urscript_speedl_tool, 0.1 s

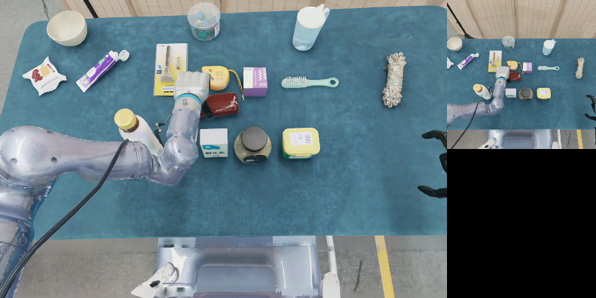R 381 542 156, -53 76 38, -1 -45 89, 93, tips -33 75 127, -43 156 129, -41 81 83, -51 85 62, -65 76 51. L -67 660 367, 26 97 3, -11 0 99, 78, tips -17 78 133, -9 145 145, 11 77 95, 23 85 78, 40 86 69. Camera 715, -3 94 33, 100 4 0

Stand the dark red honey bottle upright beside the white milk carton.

speedl(in_tool([0.000, 0.000, 0.000, 0.00, 0.00, 0.00]), a=5) # right
rq_move(11) # right
set_thumb([0.000, 0.000, 0.000]) # right
set_index([0.000, 0.000, 0.000]) # right
set_middle([0.000, 0.000, 0.000]) # right
set_ring([0.000, 0.000, 0.000]) # right
set_little([0.000, 0.000, 0.000]) # right
speedl(in_tool([-0.004, 0.003, 0.032, 0.00, 0.00, 0.00]), a=5) # left
rq_move(36) # left
set_thumb([0.000, 0.000, 0.000]) # left
set_index([0.000, 0.000, 0.000]) # left
set_middle([0.000, 0.000, 0.000]) # left
set_ring([0.000, 0.000, 0.000]) # left
set_little([0.000, 0.000, 0.000]) # left
